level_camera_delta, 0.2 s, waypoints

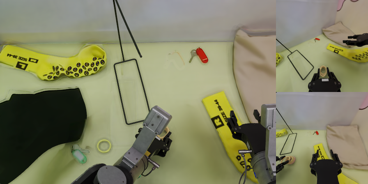R 257 740 247, -2 52 85, 100 0 3, 52. L 51 794 221, 44 65 62, 81 1 -59, 31. Camera 851, -1 92 39, 100 1 0

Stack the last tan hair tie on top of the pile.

R500500500500500500501 L504501504500500499499
